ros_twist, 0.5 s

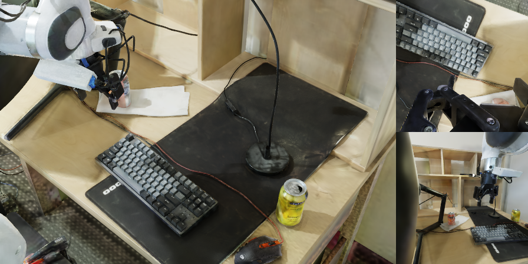R 432 200 243, 11 -2 -99, -29 96 -5, 89. Camera -80 -572 995, 54 48 -69, 66 -75 0

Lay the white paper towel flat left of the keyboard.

twist: {linear: {x: 0.097, y: 0.088, z: -0.060}, angular: {x: 0.07, y: -0.06, z: 0.33}}
gripper: {position: 0.089}
